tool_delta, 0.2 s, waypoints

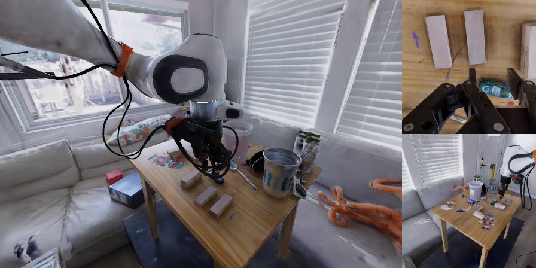R 20 290 406, 4 100 1, -68 1 74, 42. Camera 356, -1 38 92, 100 2 0

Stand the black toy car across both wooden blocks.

R451527501499504514501
